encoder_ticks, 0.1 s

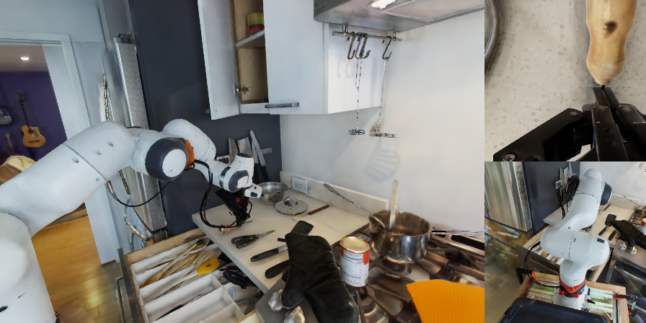R joints -6 59 15 -72 0 133 20, 751 94 18, 2 21 -98, 34 92 21, 3. Camera -3 -570 566, 75 61 -24, 61 -79 -9
1977,2718,2216,1232,2049,3556,2275,3

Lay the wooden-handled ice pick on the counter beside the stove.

1977,2718,2216,1232,2049,3557,2275,2
